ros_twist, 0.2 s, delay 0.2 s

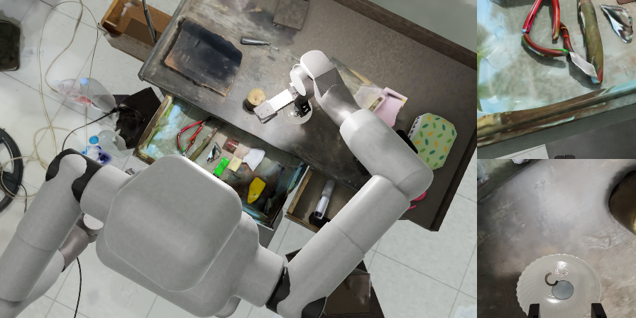R 447 -71 88, 0 0 -100, 54 84 0, 44. L 63 225 -53, 74 -19 -65, -25 -97 0, 0. Camera 67 -79 1259, 14 7 -99, 47 -88 0

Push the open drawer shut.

right_twist: {linear: {x: 0.000, y: 0.000, z: 0.000}, angular: {x: 0.00, y: 0.00, z: 0.00}}
right_gripper: {position: 0.045}
left_twist: {linear: {x: 0.129, y: 0.000, z: -0.007}, angular: {x: 0.00, y: 0.02, z: 0.00}}
left_gripper: {position: 0.000}
